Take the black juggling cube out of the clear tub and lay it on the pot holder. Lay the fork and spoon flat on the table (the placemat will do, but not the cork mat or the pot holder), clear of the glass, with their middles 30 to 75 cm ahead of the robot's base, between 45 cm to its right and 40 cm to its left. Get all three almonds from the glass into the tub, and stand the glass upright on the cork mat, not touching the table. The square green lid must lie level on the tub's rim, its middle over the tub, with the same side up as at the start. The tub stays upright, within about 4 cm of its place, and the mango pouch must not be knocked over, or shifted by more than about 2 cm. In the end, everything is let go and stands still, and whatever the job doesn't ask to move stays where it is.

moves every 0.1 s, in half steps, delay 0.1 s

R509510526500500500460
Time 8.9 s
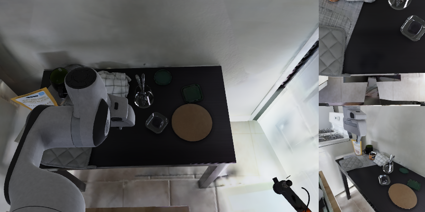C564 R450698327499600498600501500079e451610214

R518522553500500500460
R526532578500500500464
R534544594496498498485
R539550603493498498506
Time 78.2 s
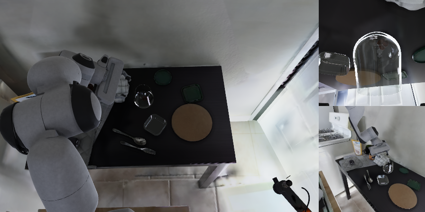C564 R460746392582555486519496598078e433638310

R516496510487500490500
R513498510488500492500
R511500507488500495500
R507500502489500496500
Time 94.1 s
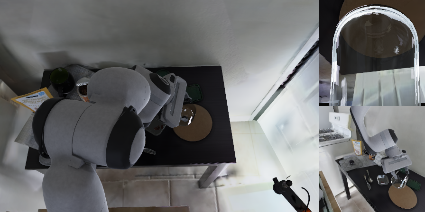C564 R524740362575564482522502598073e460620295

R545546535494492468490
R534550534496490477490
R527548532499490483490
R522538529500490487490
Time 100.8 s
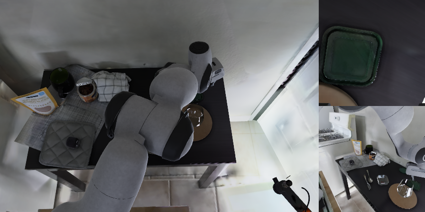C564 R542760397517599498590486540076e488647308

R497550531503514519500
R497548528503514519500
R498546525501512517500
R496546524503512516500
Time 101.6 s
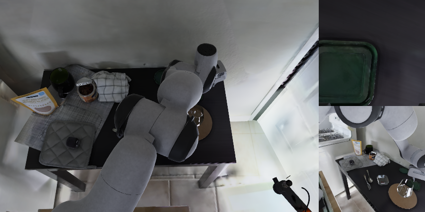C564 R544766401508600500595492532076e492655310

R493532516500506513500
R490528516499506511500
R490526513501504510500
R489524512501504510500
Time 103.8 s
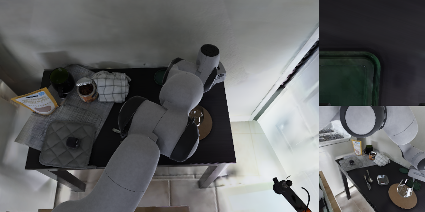C564 R543771403502600500596498529076e493661312

hold
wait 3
R499518514502502499500
R497538528502504499500
R497554528
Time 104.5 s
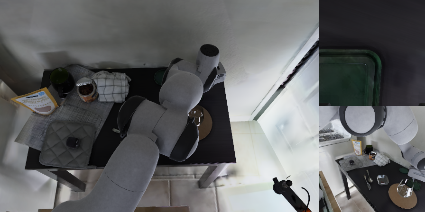C564 R542771403502600499596498529076e493661312

R500566528
R506560526
R512546524
R514532523504504499500
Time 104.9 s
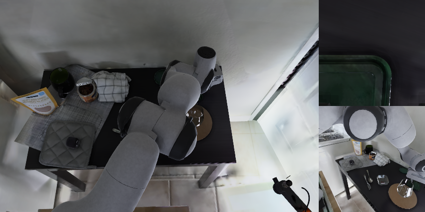C564 R540777404502600498596499529076e492665314

R514522523504504499500
R512520521504504499500
R510522518
R529522520506506492500
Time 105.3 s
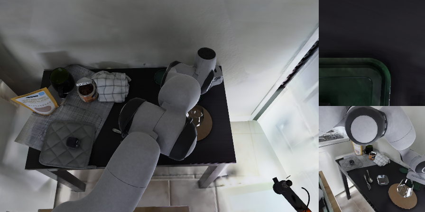C564 R541779405502600498596499529076e492668314

R550522523507510486500
R568522522507512481500
R577524517507514481500
R579528510506514485500
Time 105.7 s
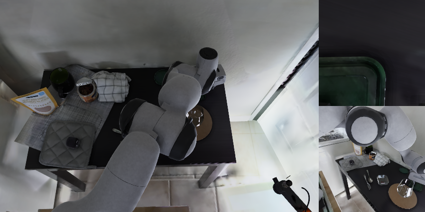C564 R546778405506600500597494525076e493669314

R578534503504514489500
R577538496504514492500
R578542487505514496500
R576544476502514499500
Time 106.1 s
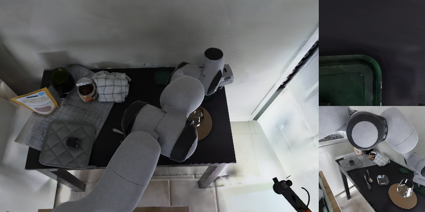C564 R556777405512599501597488520076e494672314

R577544467500516500500
R573542460500516500500
R568538456500516500500
R561536452501516502500
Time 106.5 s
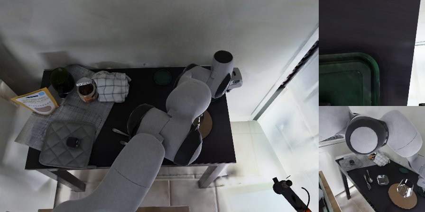C564 R565777401513599500598488514076e497675313

R557540447501516502500
R552540441501514502500
R548538436500514500500
R542536431500514500500
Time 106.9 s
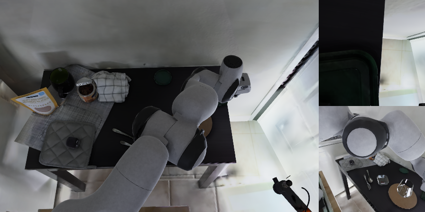C564 R573778395512599500599488508076e501675310

R537536425500514500500
R529532419500516500500
R523532415500516500500
R512530412500516500500
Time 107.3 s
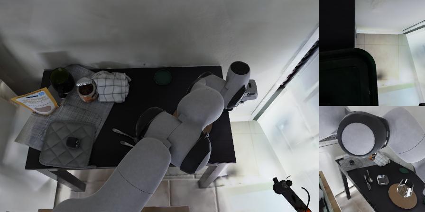C564 R579777387513599499599487502076e503672308

R507530411498514501500
R498528410500514503500
R494530411500514503500
R490532432500510503500
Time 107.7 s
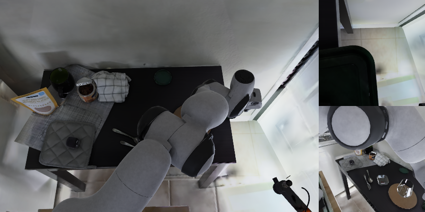C564 R581777376513599498599487496076e504666305

R490532438500510503500
R489534444501510502500
R490534448501510502500
R490534456501506502500
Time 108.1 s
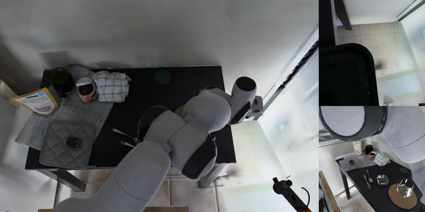C564 R581777369513599498599487491076e504661303

R489532459500506503500
R490530464
R492530465
R492530465501506502500
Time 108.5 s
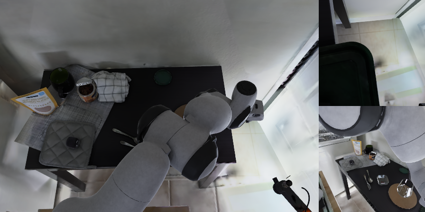C564 R581777365513599497599487489076e504658302

R491530468
R491530468501506502500
R491528471
R492528478
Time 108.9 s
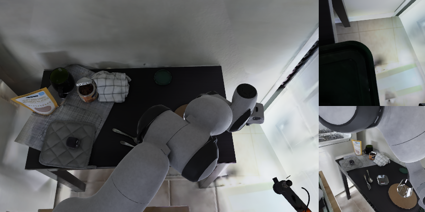C564 R581777362513599497598487487076e504657301

R492528484
R493526488
R492526491
R500500500500500500500
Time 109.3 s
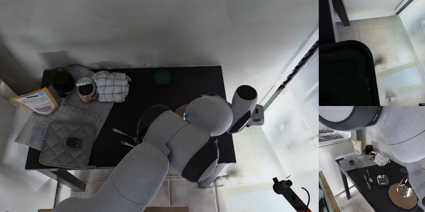C564 R580778360513599497598487487076e504656301

hold
hold
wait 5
R498484501
R498466501
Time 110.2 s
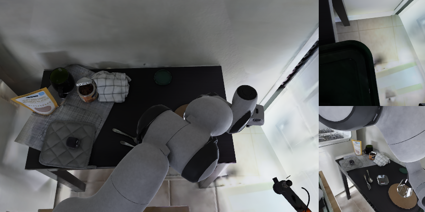C564 R580777360513599497598487487076e504655300

R495470504500494516500
R492480506500490531500
R492494509503484544500
R502508514505482550500
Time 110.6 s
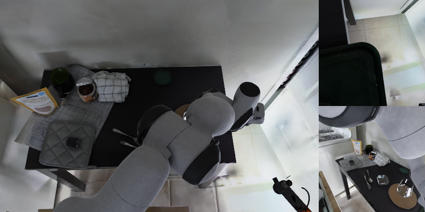C564 R578774360505600496599495489076e506654298

R507518520510482552500
R507530528510482552500
R506542532511482551500
R503548534511484548500
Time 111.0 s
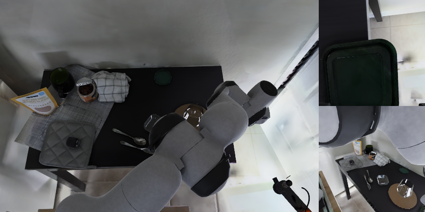C564 R576772360480598495598520497076e512658294

R501552533511490538500
R500552528510494528500
R499548524510498521500
R501536520509498514500
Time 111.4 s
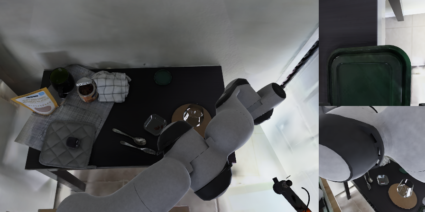C564 R575777362463593494593537502076e516670294

R501528517507500512500
R500524516509500511500
R499524514507500512500
R496526514509500514500
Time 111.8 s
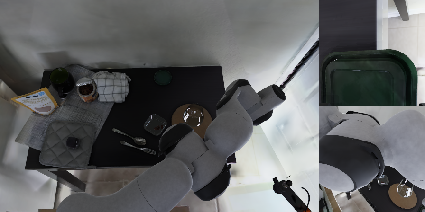C564 R574781363459591494591541502076e517676294

R497526513507500512500
R500524513508500509500
R503520510509500508500
R505514512509500505500
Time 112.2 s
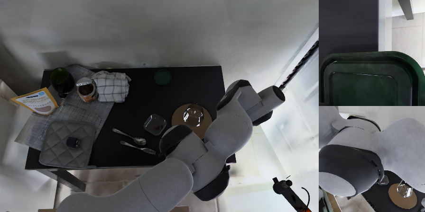C564 R573782363456590494590544502076e517679294

R503512510509500505500
R503510510509500505500
R503510510509500505500
R505510509507500505500
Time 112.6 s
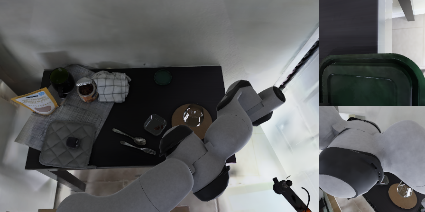C564 R573783363455589495589545503076e517680294

R504508505
R504506505
R501504504
R500502503
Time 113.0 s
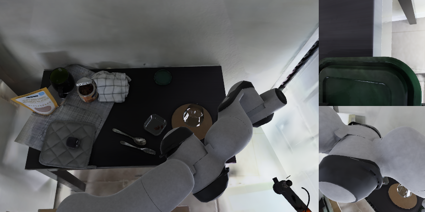C564 R573784364453588497588547504076e517683294

hold
hold
hold
R499500498499500498494
R499500498499500498494
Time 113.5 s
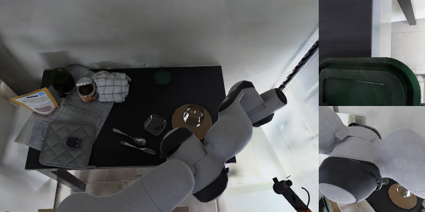C564 R573784364453588498588547504075e517684294

R499502498499500498487
R502506496499500496487
R502504496499500496487
R502512493499500496487
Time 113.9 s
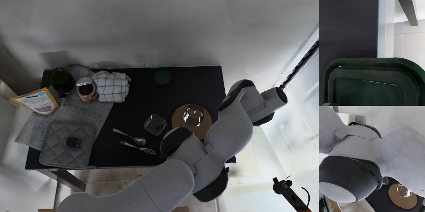C564 R573782365452588498588548505052e517683294

R498516491497500497487
R499510493497500497487
R497520490496500498487
R495526488496500498487
